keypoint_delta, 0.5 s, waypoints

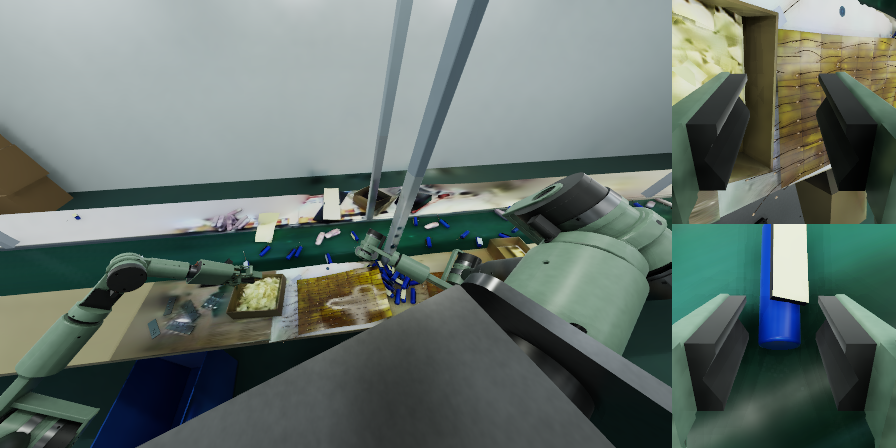R 169 810 597, 21 76 61, 95 0 -32, 32. L -304 632 347, 59 75 31, 76 -64 10, 32. Base. Head -24 45. Camera 811, 0 71 70, 100 0 0

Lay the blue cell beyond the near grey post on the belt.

R500501501505501498497501500 L499501499505496501498502502 B500500500 E501500
